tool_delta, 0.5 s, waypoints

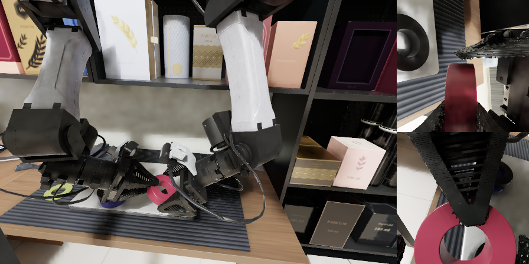R -65 278 315, -84 54 5, -6 -18 98, 94. L -98 266 318, 83 46 31, 52 -85 -13, 22. Camera 398, 1 38 93, 100 -4 0

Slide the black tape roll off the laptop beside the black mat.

R501501500500501499460 L499500500500500500489
